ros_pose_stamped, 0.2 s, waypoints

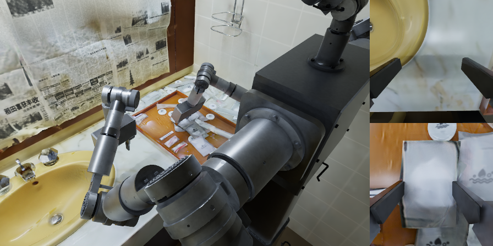R 540 -101 36, 40 -1 -92, -4 -100 0, 57. L 512 266 113, 12 -1 -99, 1 -100 1, 77. Camera -133 549 864, 53 -52 -67, -71 -71 0
right_pose: {position: {x: 0.5398, y: -0.1013, z: 0.0362}, orientation: {x: 0.978, y: -0.018, z: 0.206, w: 0.003}}
right_gripper: {position: 0.0566}
left_pose: {position: {x: 0.5117, y: 0.2659, z: 0.1131}, orientation: {x: 0.998, y: 0.003, z: 0.059, w: 0.004}}
left_gripper: {position: 0.0774}

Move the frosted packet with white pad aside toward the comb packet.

right_pose: {position: {x: 0.5398, y: -0.1025, z: 0.0357}, orientation: {x: 0.978, y: -0.023, z: 0.206, w: 0.004}}
right_gripper: {position: 0.0668}
left_pose: {position: {x: 0.5118, y: 0.2659, z: 0.1129}, orientation: {x: 0.998, y: 0.003, z: 0.060, w: 0.004}}
left_gripper: {position: 0.0763}
